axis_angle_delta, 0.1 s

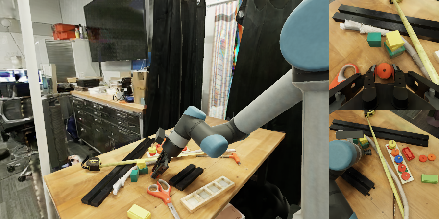R 539 123 22, 39 38 -84, 69 -72 0, 33. Camera 80 514 437, 69 -68 -25, -70 -71 -2

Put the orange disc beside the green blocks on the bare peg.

position: 0.0 0.0 1.5; rotation: -0.29 -0.96 0.02 0.1; gripper: 0.0
